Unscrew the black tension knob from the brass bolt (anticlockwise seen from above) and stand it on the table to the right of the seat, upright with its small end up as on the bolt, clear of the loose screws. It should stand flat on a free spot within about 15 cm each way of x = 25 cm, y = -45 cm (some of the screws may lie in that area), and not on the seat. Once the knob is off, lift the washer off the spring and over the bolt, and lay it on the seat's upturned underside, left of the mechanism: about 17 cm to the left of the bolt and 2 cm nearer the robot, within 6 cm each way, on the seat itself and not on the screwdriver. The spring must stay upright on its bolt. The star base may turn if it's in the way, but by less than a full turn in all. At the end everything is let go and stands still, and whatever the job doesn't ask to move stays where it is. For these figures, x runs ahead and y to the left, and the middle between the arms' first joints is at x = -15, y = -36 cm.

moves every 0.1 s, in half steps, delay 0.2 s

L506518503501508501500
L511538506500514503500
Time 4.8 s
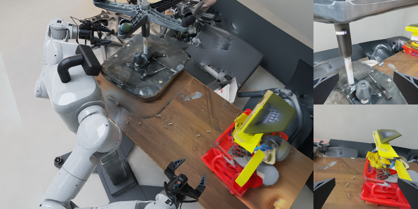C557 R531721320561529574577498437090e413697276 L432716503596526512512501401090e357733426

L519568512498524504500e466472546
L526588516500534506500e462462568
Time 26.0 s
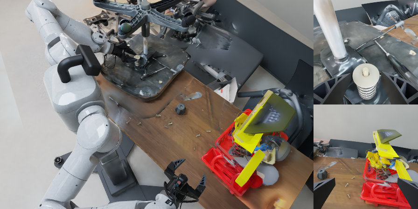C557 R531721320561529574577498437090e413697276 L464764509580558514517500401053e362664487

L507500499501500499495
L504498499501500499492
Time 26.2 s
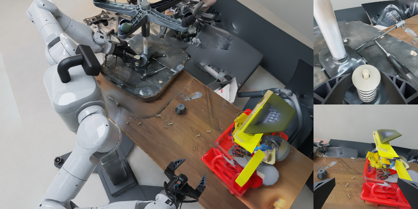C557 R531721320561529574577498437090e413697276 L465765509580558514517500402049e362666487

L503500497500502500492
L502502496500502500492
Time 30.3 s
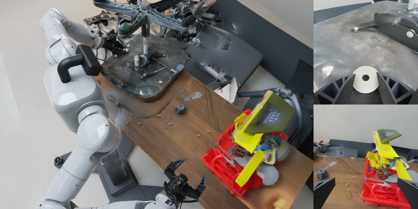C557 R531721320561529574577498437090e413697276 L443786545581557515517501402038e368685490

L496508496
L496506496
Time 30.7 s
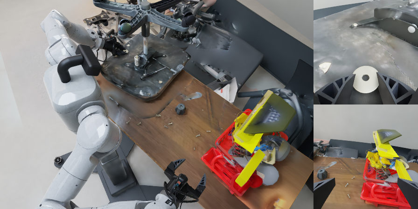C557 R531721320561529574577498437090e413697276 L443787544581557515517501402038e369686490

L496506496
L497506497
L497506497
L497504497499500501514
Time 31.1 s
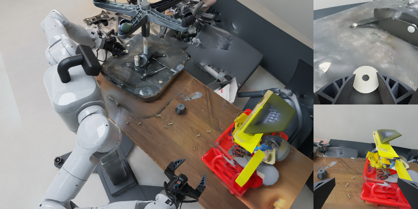C557 R531721320561529574577498437090e413697276 L443787544581557515517501401038e369686490

L497504497499500501513
L497504497499500501508
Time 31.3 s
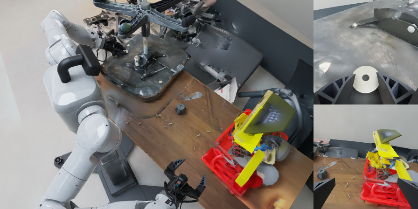C557 R531721320561529574577498437090e413697276 L442787545581557515517501402041e369686490

L499504496
L499504496
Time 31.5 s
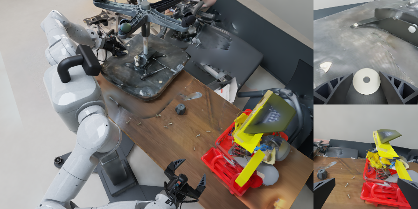C557 R531721320561529574577498437090e413697276 L442787545581557515518501402049e369686490

L499506496
L496488496
L495470494
L479440498500500500507
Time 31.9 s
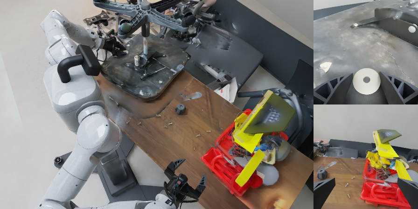C557 R531721320561529574577498437090e413697276 L442787544581557515517500402049e368686490

L466418502501500499507
L453420500503500500514
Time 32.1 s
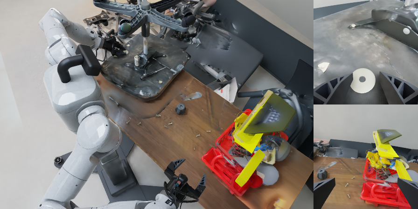C557 R531721320561529574577498437090e413697276 L441784543581558513517499401050e367682490

L448430497503500500510
L458448496503500500510
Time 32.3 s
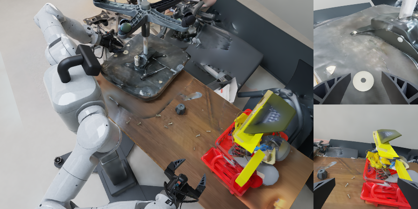C557 R531721320561529574577498437090e413697276 L438776543581557513517500401057e365675489

L467462500501498501505
L486478500
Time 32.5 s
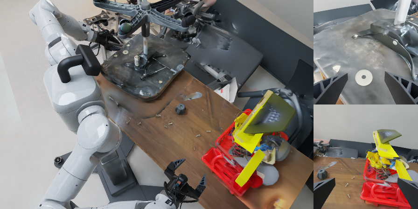C557 R531721320561529574577498437090e413697276 L433770542581558514517500401065e363669488

L494488503
L501496501
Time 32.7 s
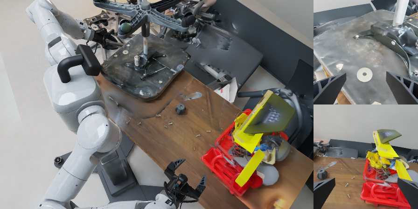C557 R531721320561529574577498437090e413697276 L430767542580558514517500401069e362665487

L503496503
L503496503
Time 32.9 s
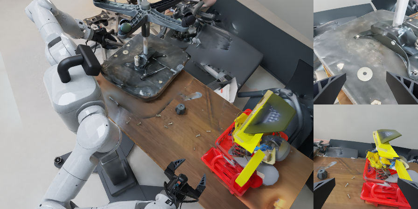C557 R531721320561529574577498437090e413697276 L430767542580558514517500402069e362664487

L503496503
L503496503
L503496503
L501496501
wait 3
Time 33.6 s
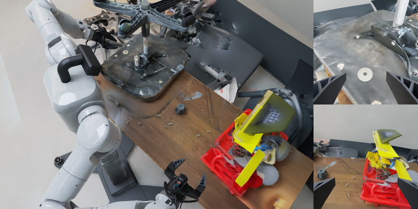C557 R531721320561529574577498437090e413697276 L430767542580558514517500402069e362664487

hold
hold
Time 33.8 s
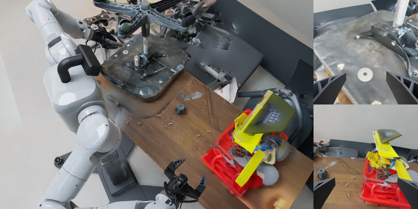C557 R531721320561529574577498437090e413697276 L430767542580558514517500402069e362664487

hold
hold
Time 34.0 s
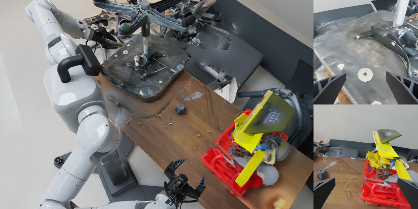C557 R531721320561529574577498437090e413697276 L430766542580558514517500402069e362664487

hold
hold
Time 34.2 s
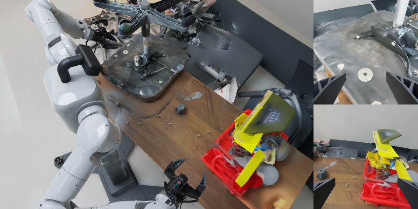C557 R531721320561529574577498437090e413697276 L430766542580558514517500402069e362664487

hold
hold
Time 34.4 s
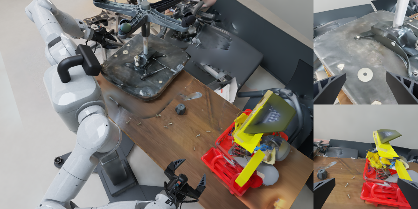C557 R531721320561529574577498437090e413697276 L430766542580558514517500402069e362664487

hold
hold
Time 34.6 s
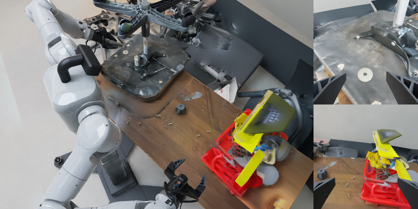C557 R531721320561529574577498437090e413697276 L430766542580558514517500402069e362664487

hold
hold
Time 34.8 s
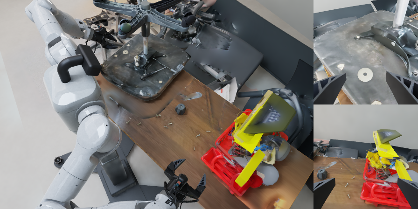C557 R531721320561529574577498437090e413697276 L430766542580558514517500402069e362664487

done
